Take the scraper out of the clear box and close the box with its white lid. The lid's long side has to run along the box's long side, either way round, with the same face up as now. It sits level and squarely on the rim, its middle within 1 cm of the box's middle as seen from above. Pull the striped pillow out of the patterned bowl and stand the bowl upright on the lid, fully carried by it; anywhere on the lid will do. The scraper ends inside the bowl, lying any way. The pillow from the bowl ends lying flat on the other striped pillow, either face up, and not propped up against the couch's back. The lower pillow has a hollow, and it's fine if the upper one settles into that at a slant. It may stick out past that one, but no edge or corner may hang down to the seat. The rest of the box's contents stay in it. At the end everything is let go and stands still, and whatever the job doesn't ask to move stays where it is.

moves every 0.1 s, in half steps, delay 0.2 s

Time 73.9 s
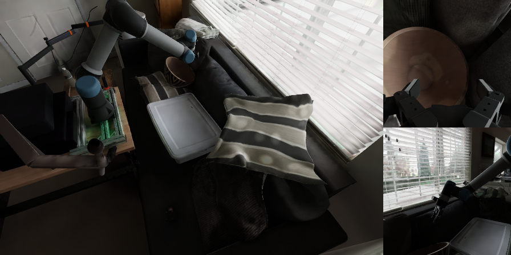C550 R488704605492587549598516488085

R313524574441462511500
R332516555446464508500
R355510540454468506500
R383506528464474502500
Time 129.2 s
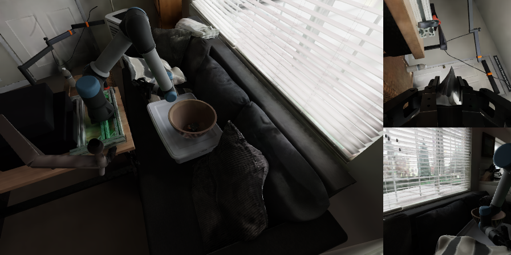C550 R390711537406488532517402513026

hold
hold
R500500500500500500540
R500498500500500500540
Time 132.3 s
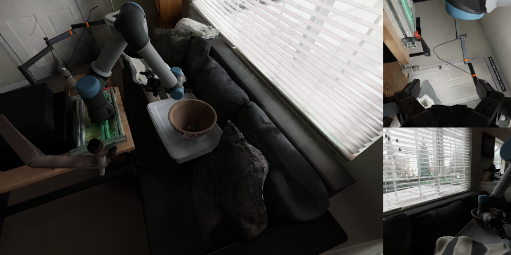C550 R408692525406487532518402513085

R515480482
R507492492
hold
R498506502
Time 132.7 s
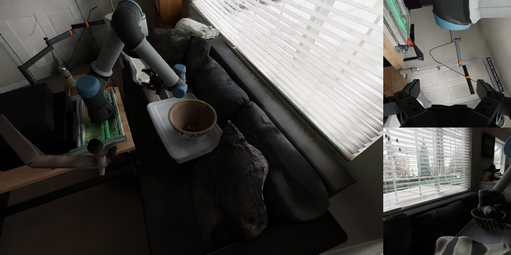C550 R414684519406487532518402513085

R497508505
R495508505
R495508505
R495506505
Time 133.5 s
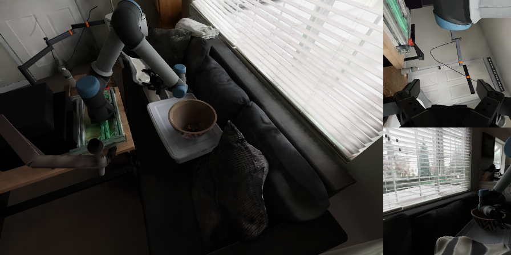C550 R414685519406488532517402513085

hold
hold
hold
hold
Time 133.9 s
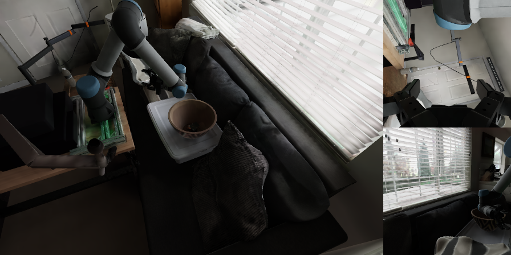C550 R413685519406487532517402513085

hold
hold
hold
hold
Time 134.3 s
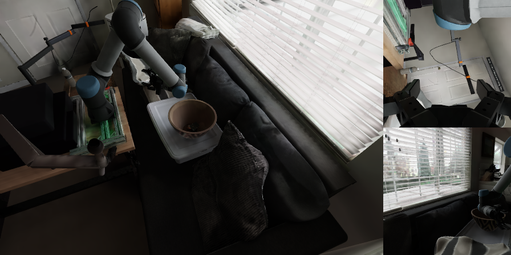C550 R413685519406487532518402513085

hold
hold
hold
hold
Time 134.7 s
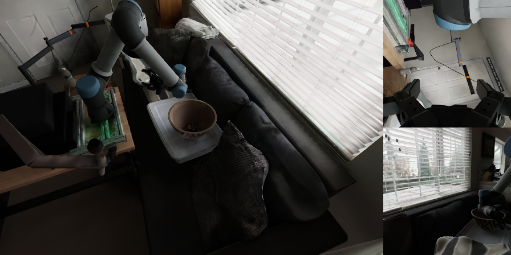C550 R413685519406487532518402513085

done
